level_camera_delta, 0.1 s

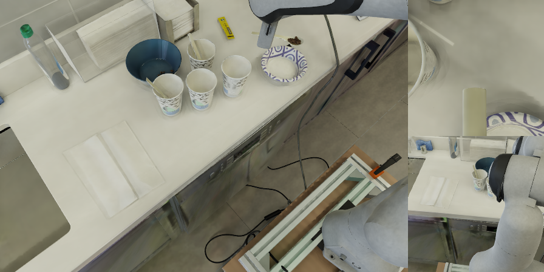R 181 599 624, -1 100 0, 28 0 96, 10. Camera 780, 1 89 45, 100 -1 0

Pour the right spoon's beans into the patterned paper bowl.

R506504517499499499496
